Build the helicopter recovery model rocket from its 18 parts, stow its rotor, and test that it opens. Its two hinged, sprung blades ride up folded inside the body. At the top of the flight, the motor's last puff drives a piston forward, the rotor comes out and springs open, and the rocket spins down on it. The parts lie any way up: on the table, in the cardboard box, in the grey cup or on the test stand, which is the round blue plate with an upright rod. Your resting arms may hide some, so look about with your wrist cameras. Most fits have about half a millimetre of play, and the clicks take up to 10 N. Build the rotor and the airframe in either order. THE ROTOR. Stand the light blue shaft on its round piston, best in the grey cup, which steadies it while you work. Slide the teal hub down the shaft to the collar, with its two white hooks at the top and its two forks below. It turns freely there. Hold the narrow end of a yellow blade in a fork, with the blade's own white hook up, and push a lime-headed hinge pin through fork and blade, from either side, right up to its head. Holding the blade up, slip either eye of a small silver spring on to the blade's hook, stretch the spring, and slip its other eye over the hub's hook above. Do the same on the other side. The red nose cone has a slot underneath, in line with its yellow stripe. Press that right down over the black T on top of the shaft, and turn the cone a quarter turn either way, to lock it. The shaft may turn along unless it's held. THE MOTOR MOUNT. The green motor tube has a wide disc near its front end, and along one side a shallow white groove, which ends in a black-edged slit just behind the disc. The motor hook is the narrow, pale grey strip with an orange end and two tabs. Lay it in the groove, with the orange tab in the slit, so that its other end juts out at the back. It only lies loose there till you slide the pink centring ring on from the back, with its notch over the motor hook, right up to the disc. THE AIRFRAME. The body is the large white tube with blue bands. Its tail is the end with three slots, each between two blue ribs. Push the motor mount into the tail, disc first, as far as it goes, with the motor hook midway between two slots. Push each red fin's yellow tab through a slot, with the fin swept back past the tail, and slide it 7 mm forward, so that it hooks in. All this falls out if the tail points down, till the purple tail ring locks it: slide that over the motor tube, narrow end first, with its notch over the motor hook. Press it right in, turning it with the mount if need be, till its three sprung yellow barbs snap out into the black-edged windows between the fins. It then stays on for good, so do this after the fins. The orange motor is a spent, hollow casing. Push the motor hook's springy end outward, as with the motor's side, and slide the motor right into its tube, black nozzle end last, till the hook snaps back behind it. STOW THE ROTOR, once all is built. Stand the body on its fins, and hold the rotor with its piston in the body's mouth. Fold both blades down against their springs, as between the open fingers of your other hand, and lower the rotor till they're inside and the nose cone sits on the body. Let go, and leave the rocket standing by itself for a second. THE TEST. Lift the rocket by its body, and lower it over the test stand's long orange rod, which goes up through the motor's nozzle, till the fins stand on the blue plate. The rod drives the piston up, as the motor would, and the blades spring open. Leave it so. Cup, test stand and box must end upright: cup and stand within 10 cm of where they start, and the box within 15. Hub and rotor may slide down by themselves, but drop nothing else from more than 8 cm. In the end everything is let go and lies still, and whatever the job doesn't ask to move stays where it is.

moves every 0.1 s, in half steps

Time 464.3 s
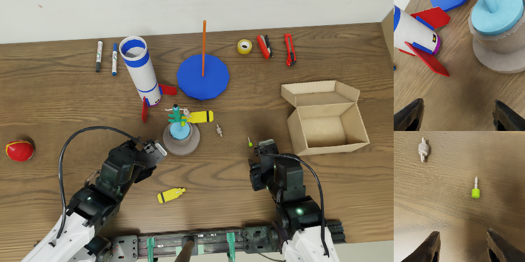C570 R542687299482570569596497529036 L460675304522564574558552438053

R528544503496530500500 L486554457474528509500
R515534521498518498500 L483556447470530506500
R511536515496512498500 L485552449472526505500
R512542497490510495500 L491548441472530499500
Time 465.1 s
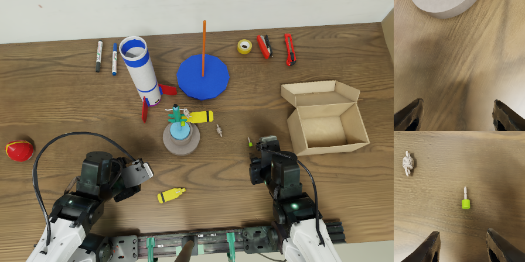C570 R543688304486567573598498521036 L451688288532583546545530416053

R511530489492508496500 L509524434477526481500
R511530489492506496500 L522514431479528471500
R509530488492506496500 L526508423478526465500
R509524490494506496500 L525506437484522469500
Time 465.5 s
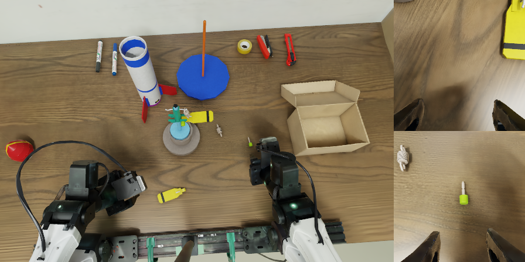C570 R544691303488569571598497520036 L451691277545583532541513410053

R506514494 L535492448490520465500
R504506498 L535486450492518464500
L535486448490514461500
L540488462496514466500
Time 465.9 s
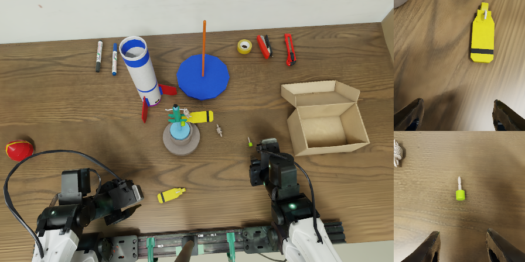C570 R545692302490570571598496518036 L453690270557577527538503408053

L542492472498512470500
L539496476495510474500
L535496480495508478500
L531496484495506480500
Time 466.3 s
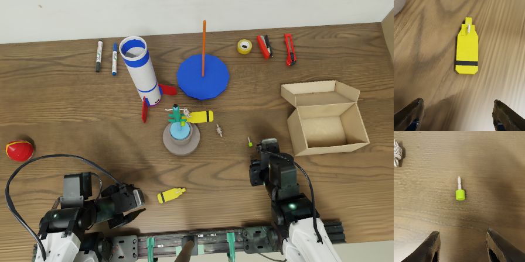C570 R545692302490570571598496518036 L457690268565572525535500406053

R498498502 L525502489495504486500
R498494502502498502500 L520508493496504492500
R498492504 L516510493496504496500
R498492504 L511508491494502498500
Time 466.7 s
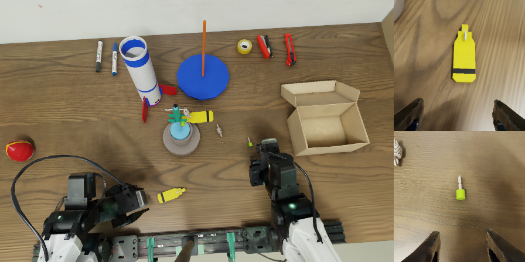C570 R545692302490570571598496518036 L459690268567570525533501406053

R500492504 L507506490494500498500
R500492504 L504506492494500498500
R500492504 L504506492494500498500
R500492504 L504506492494502498500
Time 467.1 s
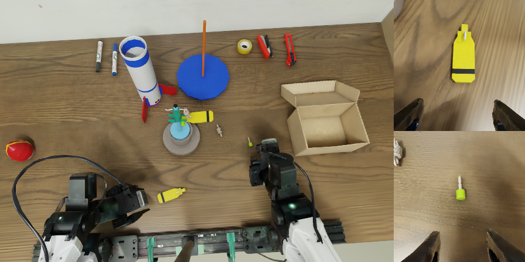C570 R545692302490570571598496518036 L460691268567570525534501406053

R500492504 L504504492494502498500
R500494504 L502502494
R500494504 L502500496
R498494502
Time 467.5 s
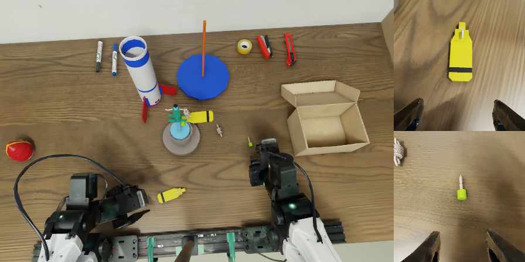C570 R544692302489570571598497518036 L460691267567571523534499406053

R500494504
R500494504
R502494502
R502494504
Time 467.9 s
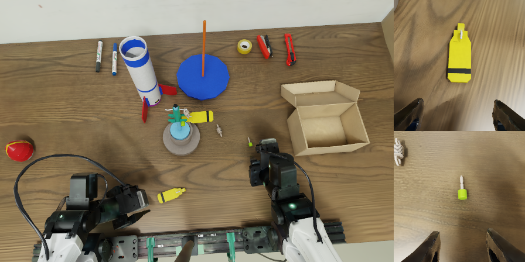C570 R544692302489570571598497519036 L460691267568570523533498406053

R500496504
R500496502
R500494502
R500496502
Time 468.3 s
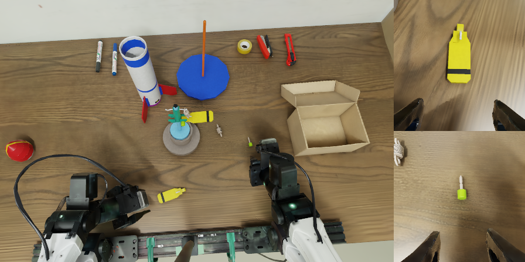C570 R544692302489570571598497519036 L460691267568570523533499406053

R500496502
R500496502
R500494504
R500496502
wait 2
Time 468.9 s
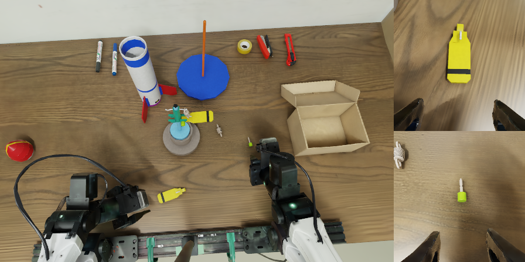C570 R544691303489569571598497519036 L460691267568570522533499406053

hold
R500504506500498500500 L505482514504500500500
R499508514500496500500 L511464527508500500500
R496520530500494500500 L521486523502500502500
R494538536496492500500 L527512519496496504500
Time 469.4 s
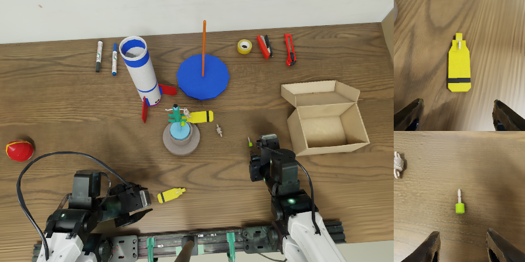C570 R544692307488567573598496520036 L463689269569569522529501404053

R492548540494492500500 L527540511492492504500
R492546538494494500500 L520558501488488503500
R493530526496494500500 L506554494486486505500
R491526518 L504546496488486505500
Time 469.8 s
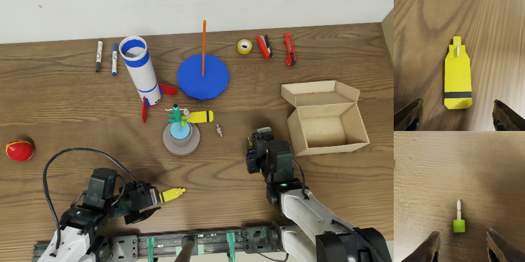C570 R543698313486569571597497522036 L468696270569569521529500404053

R491524514500498500500 L506538502494488504500
R489526511 L508536500494490504500
R494522506496502498500 L502530498494490504500
R494518502 L502524502496490504500
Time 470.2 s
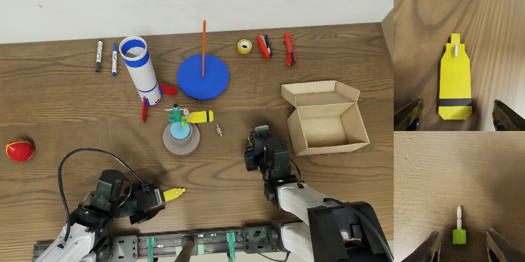C570 R543701315486569571597497523036 L470700270569569521530499405053

R494512502 L504520504498492504500
R496512500 L504522504496492504500
R498514500 L504522504496492504500
R498512498 L500516504498492504500
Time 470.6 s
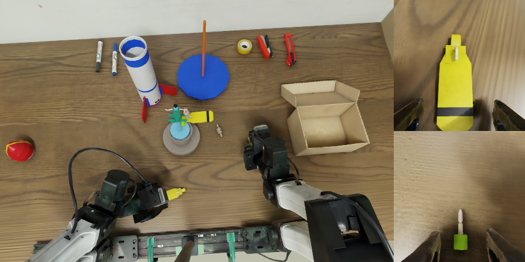C570 R542702316486569571597496523036 L472702270569570520530497405053

R498512494 L500510504500492504500
R498510492496502500500 L500506508504492502500
R499512490 L500504508504494502500
R499512490 L496506504500494502500
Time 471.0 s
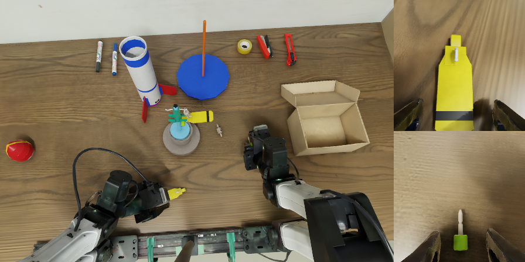C570 R542702316486569571597496523036 L472703271569570521531498405053

R498512492 L496506504500494502500
R498512492 L496506504502494502500
R499512490 L496504504502494502500
R498508492 L496504502
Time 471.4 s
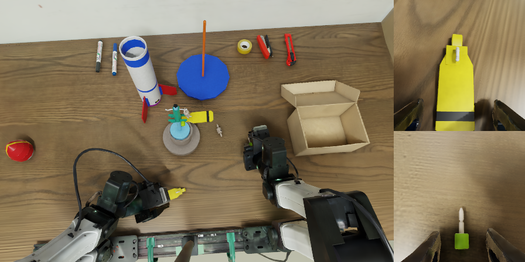C570 R542703316486570570597496523036 L472703271568570522532498405053

R500506494 L496504502
R500506494 L496504502
R500506494 L494504502
R500504494 L496502502
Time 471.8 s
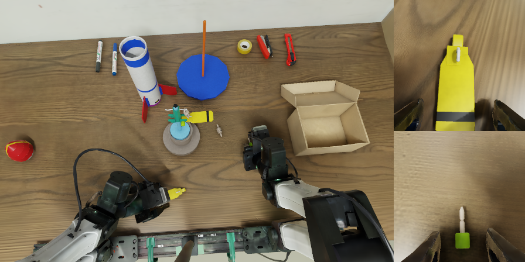C570 R542703316487570570597496522036 L472703271568569522533498406053

R500504494 L496502502
R500504494
R500504494
R500504494
R500504494
R500502496
